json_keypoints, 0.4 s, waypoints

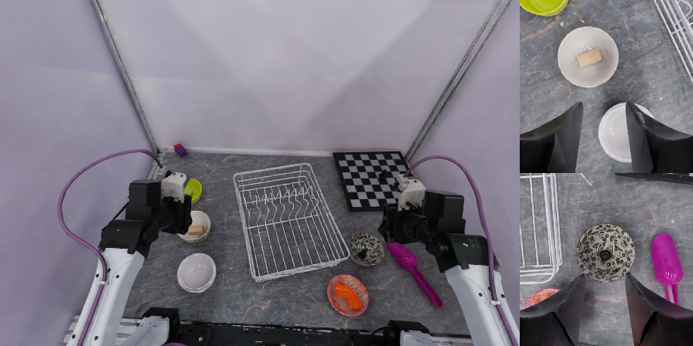R 259 -286 235, 71 15 -68, 20 -98 -1, 39. L 259 286 234, 71 -15 -68, -20 -98 0, 40. Camera -120 47 885, 65 3 -76, 5 -100 0
{"right": {"points": [173.5, -304.4, 316.7, 253.1, -257.0, 234.9, 265.2, -315.1, 234.5]}, "left": {"points": [173.2, 304.0, 316.4, 252.8, 256.4, 234.5, 265.0, 315.4, 234.3]}}

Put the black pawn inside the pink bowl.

{"done": true}
